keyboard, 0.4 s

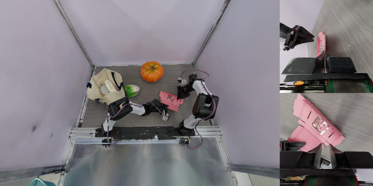R 329 874 450, -34 92 17, 92 29 27, 29. L 216 890 372, 92 37 11, -25 80 -55, 2. Camera 951, -2 87 50, 100 3 0

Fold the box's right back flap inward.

R> d8 s17 k3 e15 j6 z6 L> x2
